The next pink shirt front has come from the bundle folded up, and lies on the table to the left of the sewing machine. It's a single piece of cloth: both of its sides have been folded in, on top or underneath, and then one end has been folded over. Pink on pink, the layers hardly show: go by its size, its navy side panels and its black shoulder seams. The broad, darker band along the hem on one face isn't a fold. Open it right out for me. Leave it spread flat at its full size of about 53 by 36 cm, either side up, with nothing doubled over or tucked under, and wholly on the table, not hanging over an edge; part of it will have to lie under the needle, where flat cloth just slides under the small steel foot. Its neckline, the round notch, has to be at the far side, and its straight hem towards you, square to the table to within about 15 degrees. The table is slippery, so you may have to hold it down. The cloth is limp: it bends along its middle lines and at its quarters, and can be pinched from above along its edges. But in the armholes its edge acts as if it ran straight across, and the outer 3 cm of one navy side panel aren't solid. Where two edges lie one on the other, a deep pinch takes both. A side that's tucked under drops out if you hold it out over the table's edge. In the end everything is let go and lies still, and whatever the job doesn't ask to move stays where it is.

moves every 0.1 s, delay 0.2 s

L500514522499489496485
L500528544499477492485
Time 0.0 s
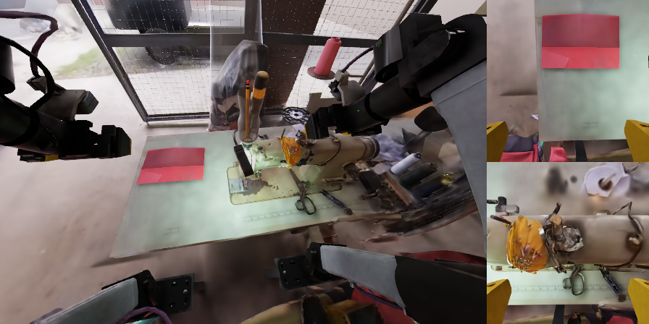C553 R559565324494588548599498516093 L423567300491589545599503514093

L499541563498467489476
L496547572499460488483
L493545572501455489474
L493542570502452489482
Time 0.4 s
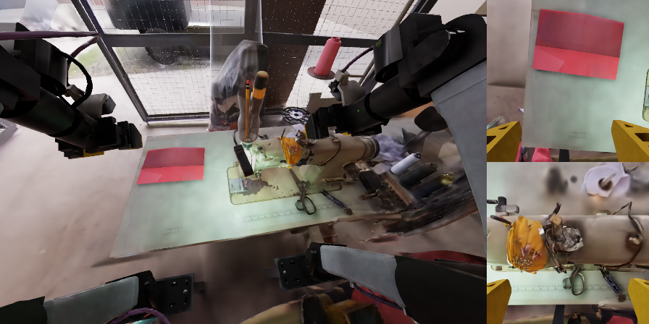C553 R559565324494588548599498516093 L425579314491593536594496535063

L493539569503450489476
L494536571505449489484
L495539567504447489492
L497543563503446488500
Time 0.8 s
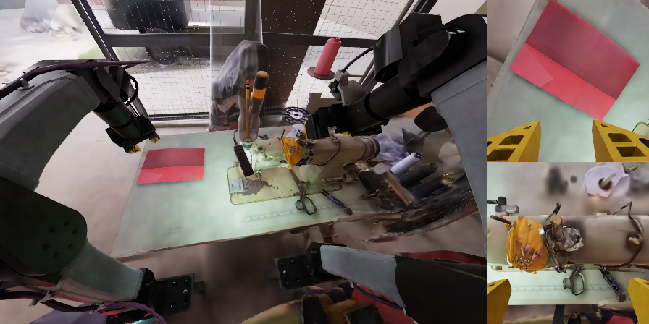C553 R559565324494588548599498516093 L426596334487596526569489572030

L498547557501446487500
L499551552499445486500
L501555544498454488500
L504559536496462489500
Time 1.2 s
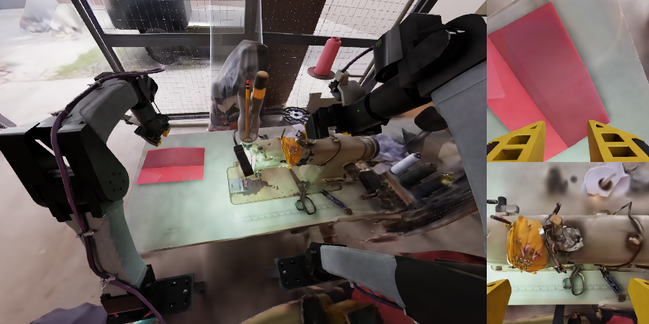C553 R559565324494588548599498516093 L426612357488597522524481595030

L506543515494475492500
L507524501495485495500
L507507490495492497500
L506499491496496498500
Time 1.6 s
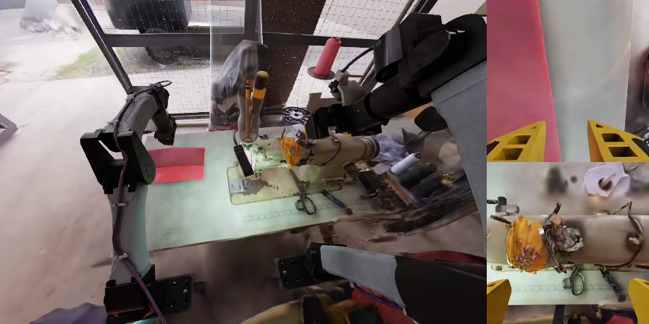C553 R559565324494588548599498516093 L426627368489598518493481598030

L506499491496498498500
L506498491496499499500
L505498493497500499500
L503498496
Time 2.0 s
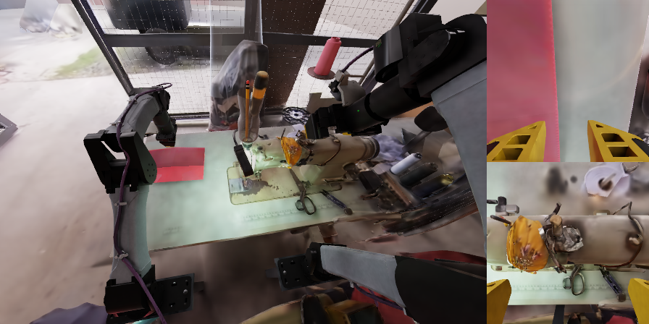C553 R559565324494588548599498516093 L427627367489598516489483598030

L501497498
L500497500
L499497501
L499498501
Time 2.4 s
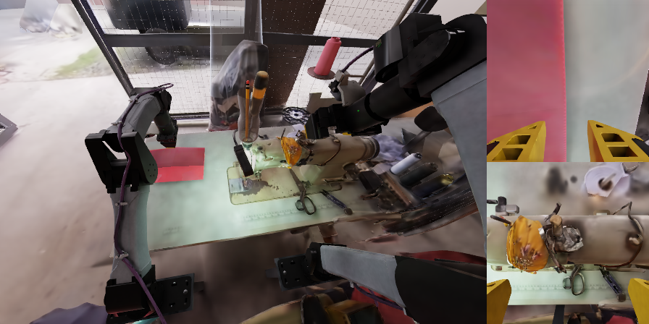C553 R559565324494588548599498516093 L428627366490598514489485598030

hold
hold
hold
L501513502
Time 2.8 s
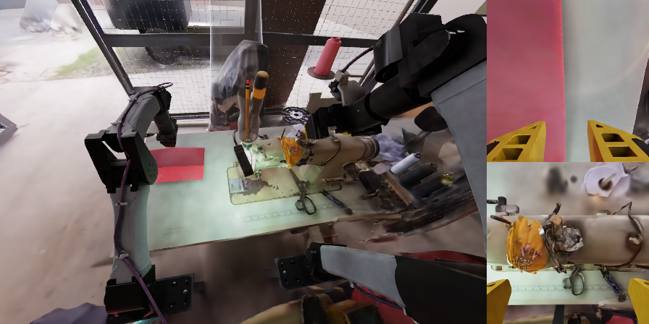C553 R559565324494588548599498516093 L428627366490598514489484598030

L504526504
L503529505
L502522508
L501512511504500501500
L501511509503500500500
L501511506
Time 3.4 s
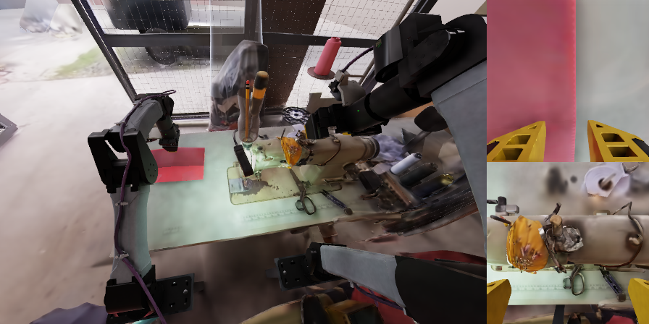C553 R559565324494588548599498516093 L428633365490599512489487599030

L501511504
L501511504
L501511504
L501511503
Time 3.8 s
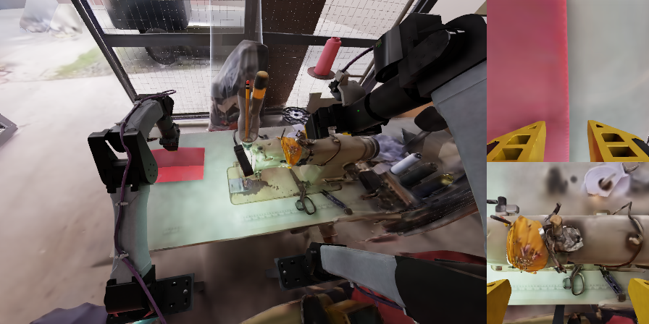C553 R559565324494588548599498516093 L428633366490599514489485598030

L501511503
L501511503
L501510501
L501509500
L501508499
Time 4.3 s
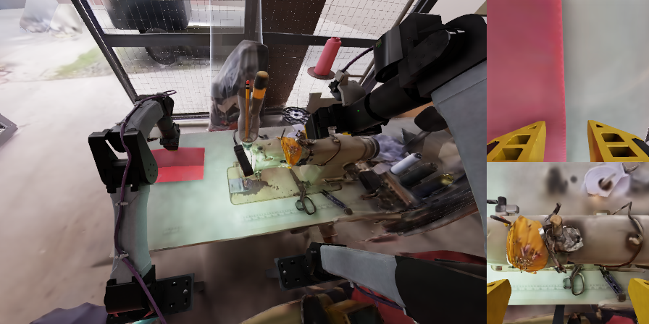C553 R559565324494588548599498516093 L428634367490598515489484598030

L501507498
L501504499
hold
hold
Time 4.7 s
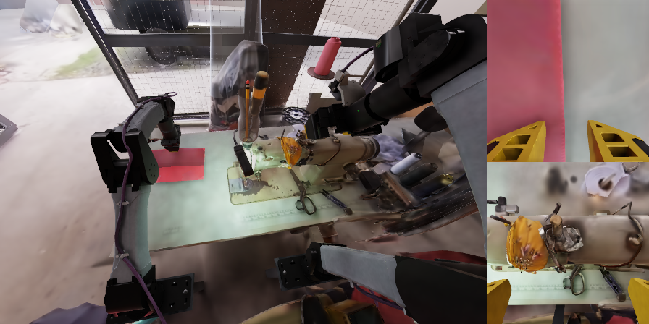C553 R559565324494588548599498516093 L428636367490598514489485598030

hold
hold
hold
L500499500501500501470
L500499500501500501470
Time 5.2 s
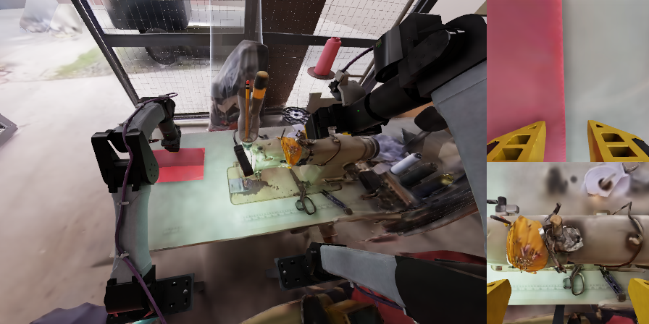C553 R559565324494588548599498516093 L428636367491599514489485598030

L500499500500500500489
L499497499500500500493
L500497499500500500493
L499497500501500501493
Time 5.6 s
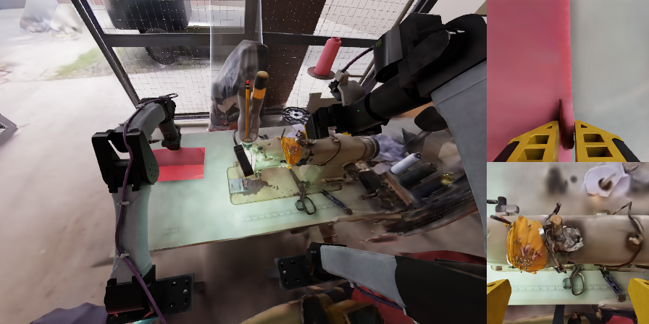C553 R559565324494588548599498516093 L428637367491599514489485598008

L499497500
L499497500
L499497499
L500496499
L500496499
L500496500
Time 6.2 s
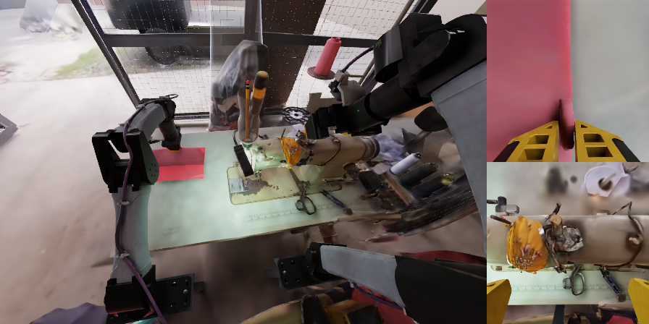C553 R559565324494588548599498516093 L428637367491599514489485598008

L499495500
L499495500
L500495500
L499495500
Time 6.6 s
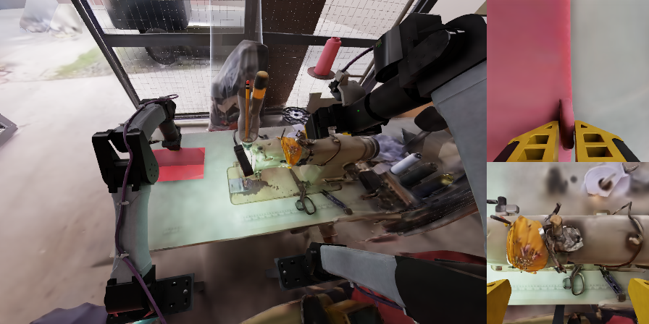C553 R559565324494588548599498516093 L429637367490598514490485598008

L499495500
L499496500
L499496500
L500496500
L499496500
L499497500
L499497500
L500497500
L500498500
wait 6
R495502482501498501488 L508495499502504500493
R489504464502496502488 L516491497504508500493
R482506449503494503480 L529490496506516500493
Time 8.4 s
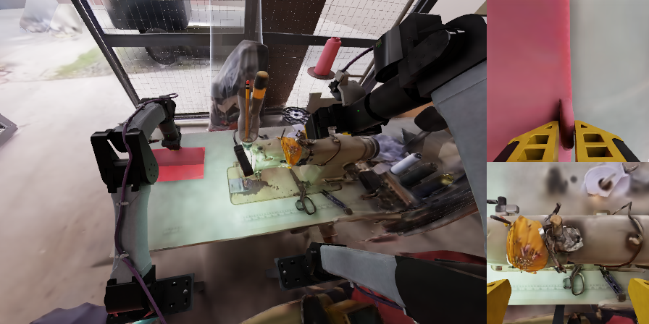C553 R559565324494588547599498516088 L429636366490598514490485598008

R475504444505492503486 L538489500509524500493
R469509447504491504480 L547492500511530499493
R467518450502492505486 L551495498511534497493
R467524456500495505480 L554496492511537495493
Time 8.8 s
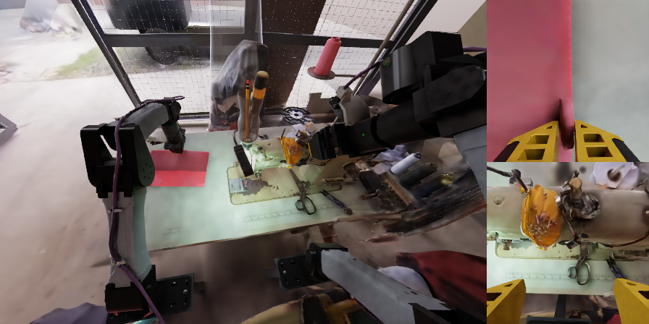C553 R553567308489585552597498524063 L438634359491598516506485599008

R468526460501497504486 L555495489512540494493
R469526467502499504480 L556494483513541493493
R470527474504502504486 L557492480513541493493
R469526483506506505479 L556491477513541491493
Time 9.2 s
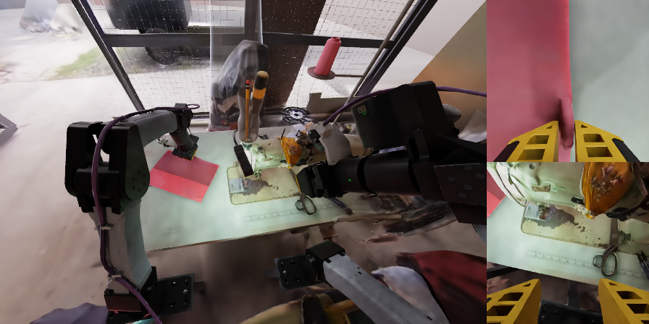C553 R539576291478585547592502540037 L453633349501598521539481590008

R467527489507508506486 L555490476513540490493
R466527496508510508483 L552490473513539489493
R464527499508510510489 L551489471512538488493
R460527503508508511490 L547484469513537485493
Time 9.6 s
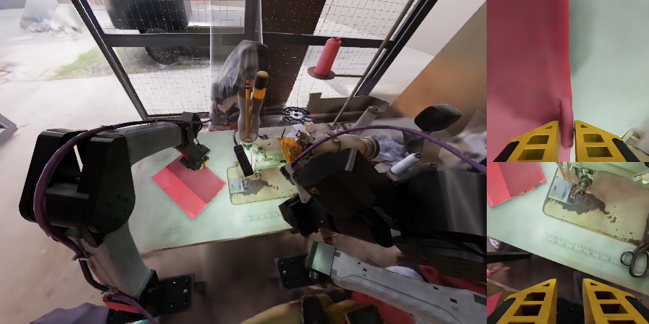C553 R528588281473585545587501549010 L467631335515596524567472569008

R455528504508505511500 L543479467513536482493
R451530507508502511500 L528465471515530477493
R449530508507500511500 L517453477515526472493
R447529512507498512500 L501446485515519471492
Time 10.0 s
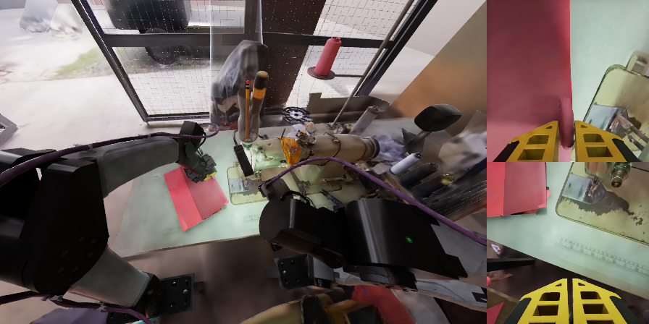C553 R517600279471582549587502549000 L476626321534591523581459543008

R445528515507496513500 L485446489513513471492
R445526519508493513500 L474456485509510475492
R444525523508491512500 L470464482506510478492
R444521529508490513500 L468471481505510481492
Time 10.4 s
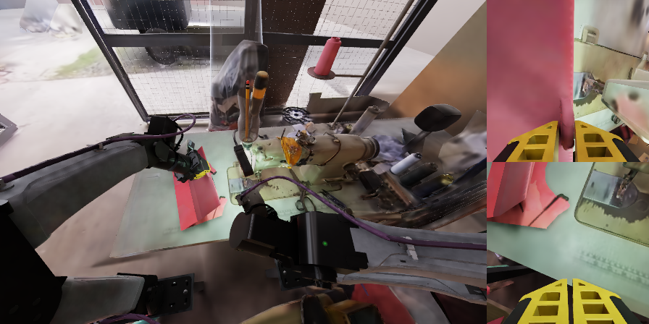C553 R505615282467580550585502552000 L470610318556577531572436528008

R443519531507488513500 L468470483506509483493
R445515536507487513500 L482474491506508487493
R445510539507485514500 L497482496505508490493
R449505535507487513500 L506489500504507491493
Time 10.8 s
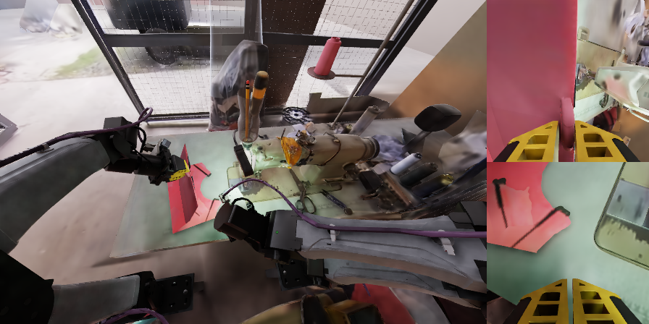C553 R493626291462577551582503557000 L457603312564570533565428526008

R453501528506489511500 L507492503503506492493
R461492516505492510500 L506493505503504492493
R469484511505494510500 L505493507503504493493
R478482508504496509500 L504495507503503493493
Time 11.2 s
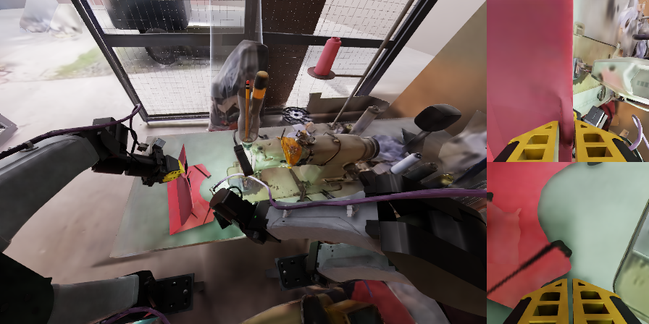C553 R484633300456575549577505563000 L457602311567568530564427522008

R484486506503497507500 L503497506502502495493
R486488505503498506500 L503498503501501496493
R487488505503498505500 L501498502
R489490505502498504500 L500499502
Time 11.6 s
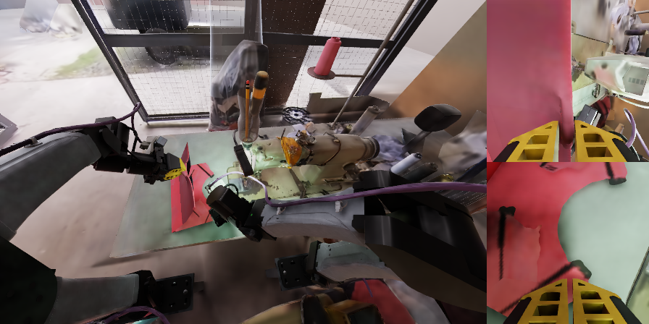C553 R481631301452572549576507565000 L459601312571564529561423519008

R493494503501499503500
R497499501 L499501501
R500502499 L498501501
R501503499 L498501501
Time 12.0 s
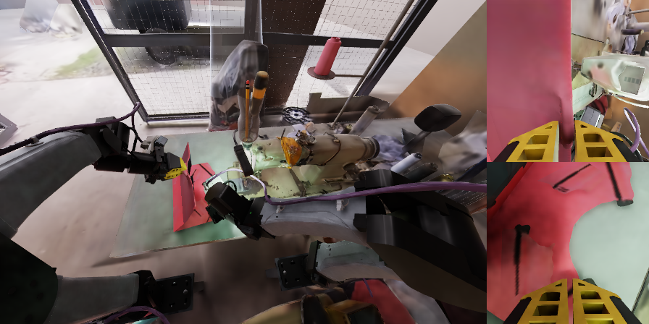C553 R478628302448569551575508566000 L459600312572563530560422519008

R501502499 L498501501
R501502499
R501501499
R501501499
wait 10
R492504497
R482506495
R481512496
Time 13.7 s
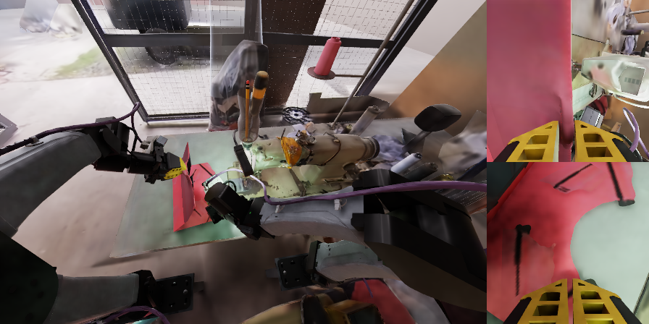C553 R478629302448569551575508566000 L459600312572563530560422519008

R483513497
R491512501502502502500
R493509503503502503500
R494505504503502504500
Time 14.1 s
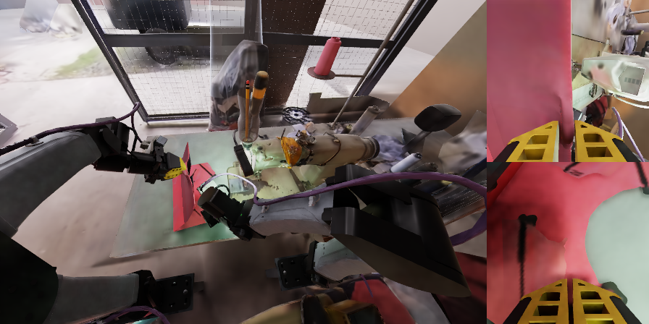C553 R474635300450573547574508567000 L459600312572563530560422519008

R497506503503502503500
R500506501502502501500
R502506500
R504506500
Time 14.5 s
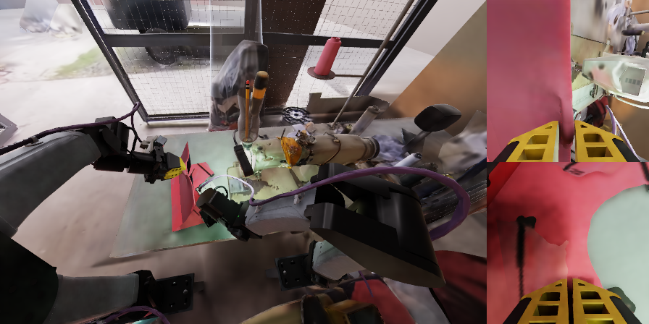C553 R472636301447570548574509567000 L459600313571563530561423519008

R504506500
R504506500
R505506499
R505506499
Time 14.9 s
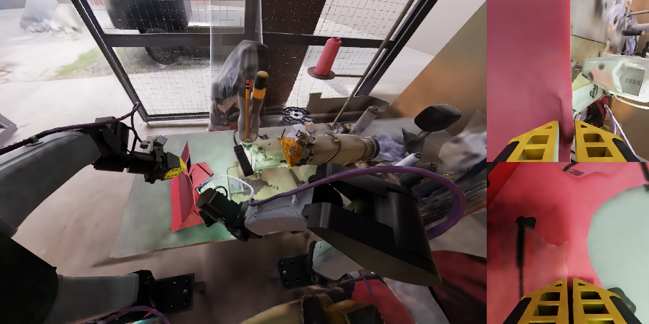C553 R471636301447569549574510567000 L459600313571563530561423519008

R505505499
R505505499
R505505499
R505505499
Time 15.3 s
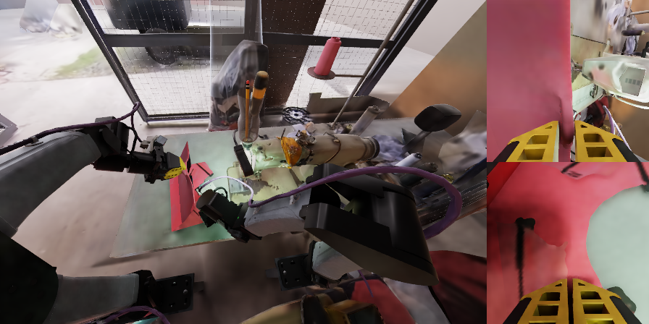C553 R471636301447568550574509566000 L459600313571563530561423519008

R505505499
R505505499
R504505499
R504505499
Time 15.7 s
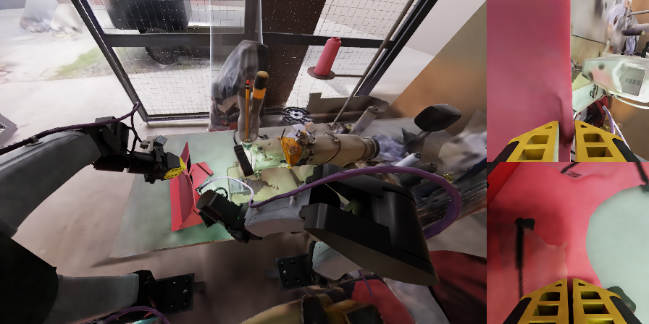C553 R472636301447568551575509566000 L459600313571563530561423519008

R504505499
R504504499
R504504499
R504504499
R504504499
R504504499
R504504499
R503504499
R503503499
R502503499
R502502499 L482498494500500501492
R502503499 L464496488
R502502499 L446495482499500503493
R502503499 L440494478499503505493
R501502499 L438499475500506508493
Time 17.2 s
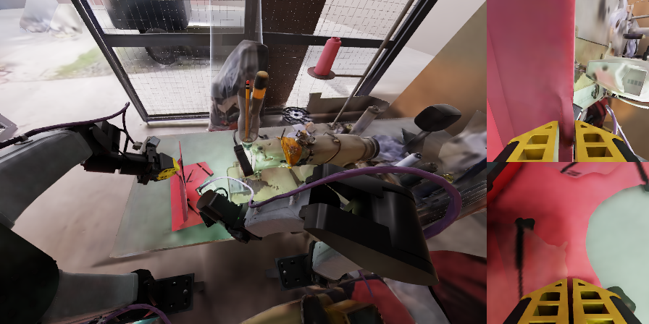C553 R472636301447568551575509566000 L449600311570564532560423523008

R501503498 L436506473500507511492
R501502498 L436518473500508513493
R501503498 L438525475500508514493
R501503498 L442535477500508513493
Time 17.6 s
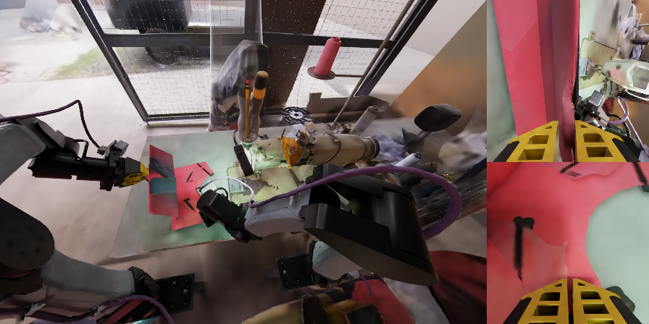C553 R472636302448568551575508565000 L427601304566568530563427527008

R501503498 L444542479499507512493
R501503498 L448549481499506511493
R501502498 L451554484499506510493
R500502498 L458555487500506510493
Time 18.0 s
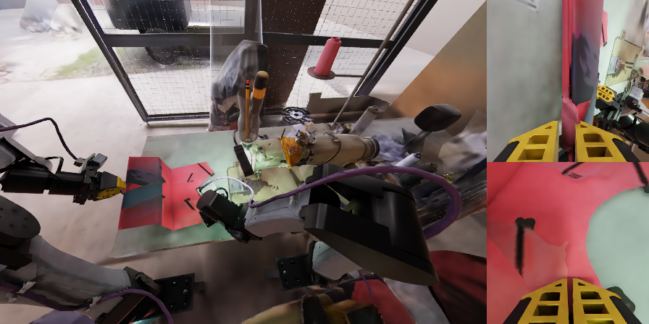C553 R472636302448568552575508565000 L409613298561574528569433526008

R500502497 L463554489500505509493
R500502498 L472546491500505507493
R500502498 L480540493500504505493
R500502498 L489526495500503504493
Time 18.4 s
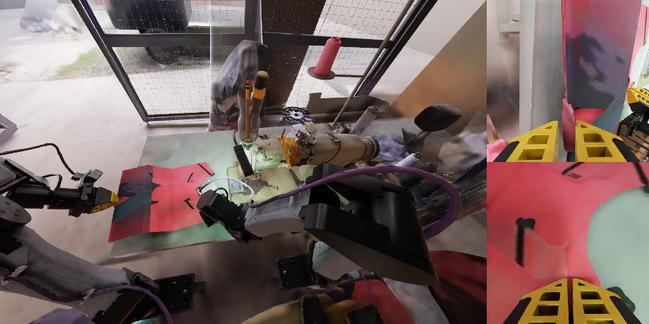C553 R472636302448568551575508565000 L398630294557578526574437525008

R500502498 L494514497500502503493
R500502498 L499506497
R500502498 L501505496
R500502498 L501504496
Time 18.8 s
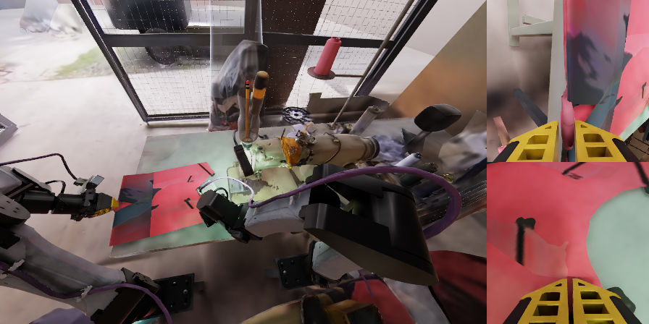C553 R472636302448568551575508565000 L394635294555579526576439523008

R500502498 L502504496
R500502498 L502504496
R500502498 L502503496
R500502498 L502502496
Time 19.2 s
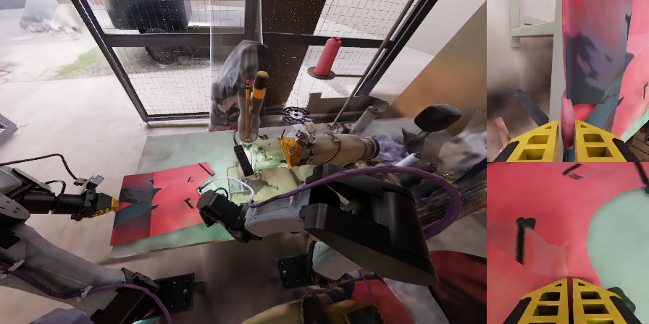C553 R472636302448568551575508565000 L394636294555579526576440523008

R500502498 L502501496
R500502498 L502501496
R500502498 L502500497
R500502498 L501500497
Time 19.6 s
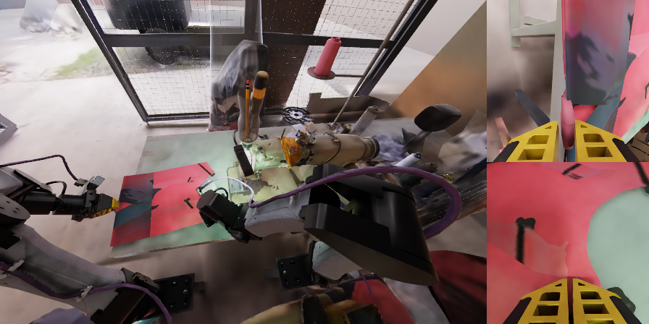C553 R472636302448568551575508565000 L394636294555579526576440523008

R500502498 L502500498
R500502498 L502500498
R500502498 L502500498
R500502498 L502500498
R500502498 L502500498
R500502498 L502500499
R500502498 L501500499
R500502498
R500502498
R500502498
R500502498
R500502498
R500502498 L501499499500500499519
R500502498 L501499500500500499519
R500502498 L501499500500500499514
